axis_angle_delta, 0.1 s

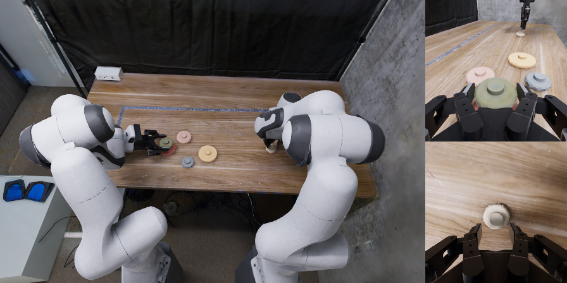R 516 -291 61, -1 0 -100, 22 -98 0, 43. L 511 229 61, 28 -88 -38, -95 -31 2, 64. Camera -157 15 1114, 54 -1 -84, 2 -100 2

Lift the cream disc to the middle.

right position: 1.0 0.0 -0.2; rotation: 0.40 -0.71 -0.58 1.3; gripper: 4.3
left position: 0.0 0.2 -1.2; rotation: -0.44 -0.88 -0.18 1.3; gripper: 2.4
